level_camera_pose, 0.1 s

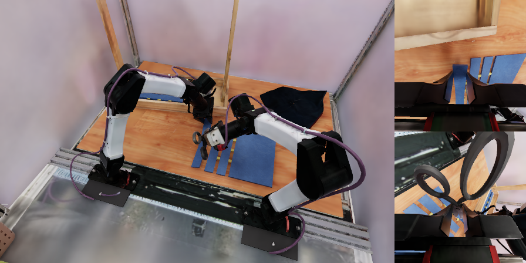R 27 667 515, -85 52 -3, -43 -65 62, 25. L 46 765 702, 37 87 34, 92 -29 -26, 35. Camera 810, 0 77 64, 100 0 0
R507667379415552497457435562025 L511691425537587534592471474035

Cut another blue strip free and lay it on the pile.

R507666381415552498458433561000 L511691425537587534592471474020
